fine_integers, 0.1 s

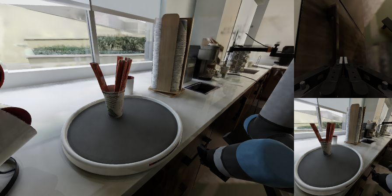R 352 67 -97, 22 -56 -80, -82 34 -47, 1. Camera 427 456 309, 40 -82 -41, -89 -45 4
35221,6693,-9678,14719,-24888,9567,101

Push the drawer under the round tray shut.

33860,7157,-8232,14723,-24859,9583,34
